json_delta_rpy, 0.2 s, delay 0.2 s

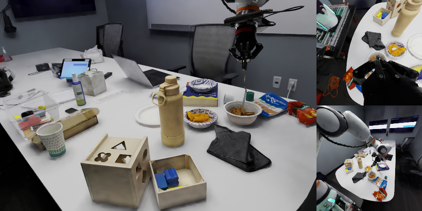R 470 -246 240, -28 52 -81, 96 21 -19, 4. Camera 99 554 491, 68 -60 -43, -69 -72 -9

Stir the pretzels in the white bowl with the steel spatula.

{"arm": {"grip": 0.00}}
